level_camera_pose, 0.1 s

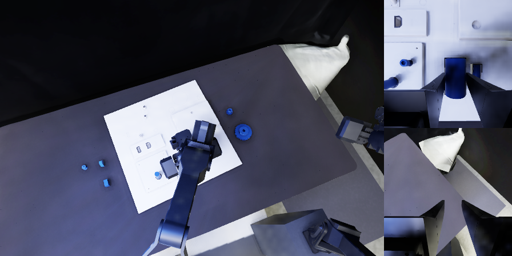R 487 611 240, 19 82 54, 94 0 -34, 28. L -12 753 211, -15 94 32, 91 0 42, 30. Camera 799, 0 92 39, 100 0 0
R622653310519582554594500466028 L497688303485594532591500542030

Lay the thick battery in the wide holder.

L497689303485594532591500543026
